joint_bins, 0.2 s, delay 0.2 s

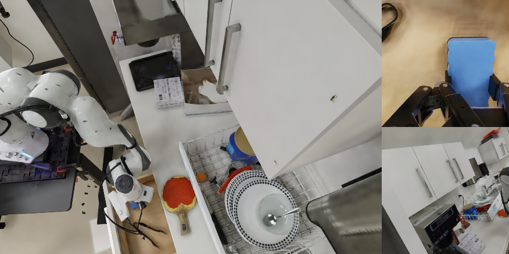R joints -2 59 -21 -111 55 158 -99, 471 -254 -138, -2 2 -100, -51 86 2, 47. Camera 706 -511 1120, 4 45 -89, 100 -8 0

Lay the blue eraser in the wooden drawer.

127 128 129 128 126 129 129 20
